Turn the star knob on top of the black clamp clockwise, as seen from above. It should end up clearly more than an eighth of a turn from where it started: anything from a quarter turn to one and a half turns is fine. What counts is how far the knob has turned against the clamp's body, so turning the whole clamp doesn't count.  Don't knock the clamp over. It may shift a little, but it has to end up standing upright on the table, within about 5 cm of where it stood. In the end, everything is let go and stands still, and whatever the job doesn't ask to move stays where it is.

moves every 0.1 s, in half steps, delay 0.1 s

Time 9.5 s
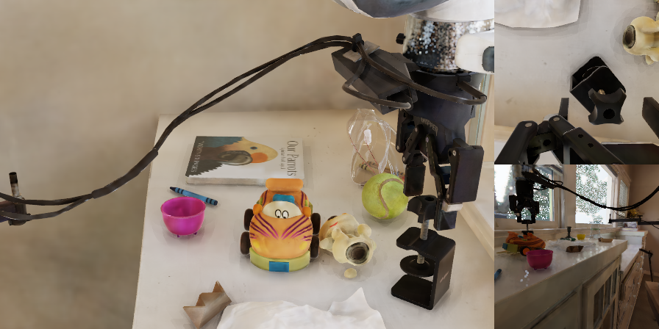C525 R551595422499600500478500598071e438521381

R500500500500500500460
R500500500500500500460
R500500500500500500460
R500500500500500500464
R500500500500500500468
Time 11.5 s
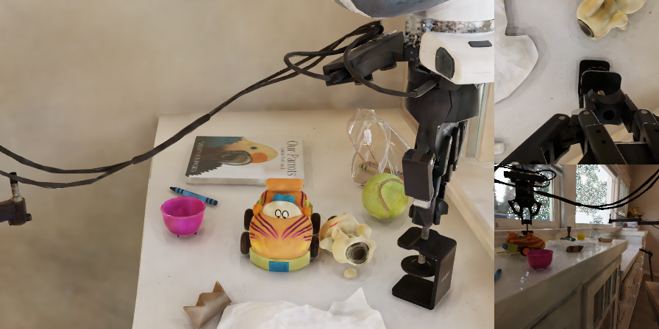C525 R552595422500600500559500580032e438521382

R498510499500630500490
R498510499500644500490
R498508499500610500490
R498508499500616500490
R498508499500630500490
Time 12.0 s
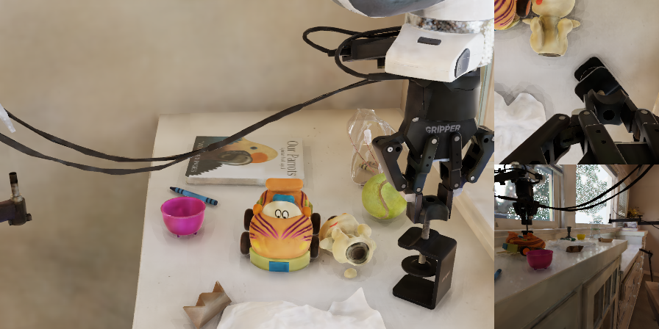C525 R552595422500600500599500517032e437521385

R498508499500628500490
R498508499500616500490
R498508499499576502490
R498508499500544503490
R498508499500522503490
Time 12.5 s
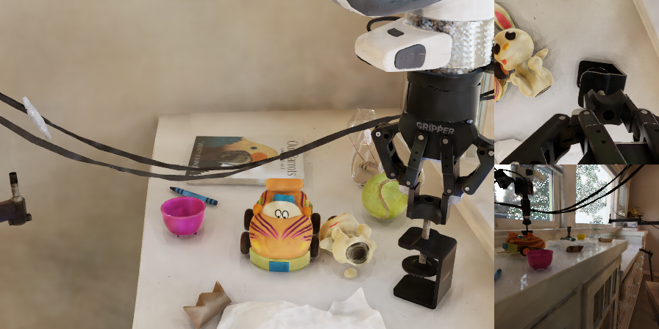C525 R552595422501600500588499453032e437521386

R497508498500512503490
R497508498500506503490
R497508498
R497508498
R497508500
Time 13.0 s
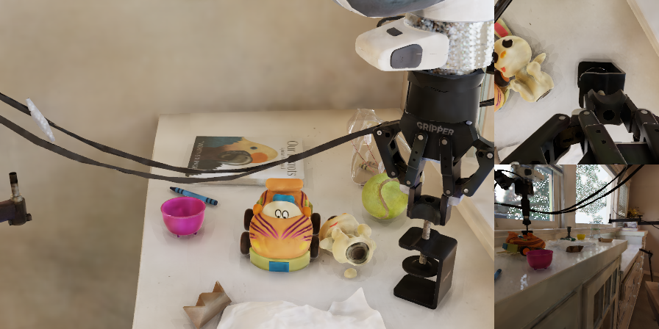C525 R552595422501600500585500447032e437522386

R497508500
R496508499
R496508499
R496508499
R496508499
R496506499499500502540
